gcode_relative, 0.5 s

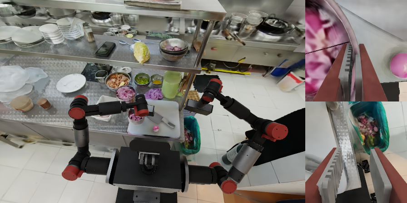R 363 -267 224, 36 -9 -93, -25 -97 -1, 23. L 351 62 153, 26 -2 -96, -8 -100 0, 3. Camera -120 -6 920, 62 2 -79, 7 -100 3

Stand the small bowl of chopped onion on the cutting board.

T1 G91 G1 X0.0 Y0.0 Z0.0 A0.0 B0.0 C0.0 S21.6
T2 G91 G1 X-3.9 Y-7.6 Z-17.0 A0.1 B0.0 C0.0 S0.0
